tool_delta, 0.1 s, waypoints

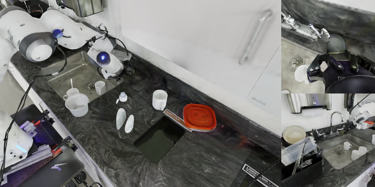R -88 765 942, 26 77 59, 92 -1 -39, 63. Camera 924, 1 71 70, 100 -1 0

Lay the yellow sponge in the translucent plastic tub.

R500502477501500500459
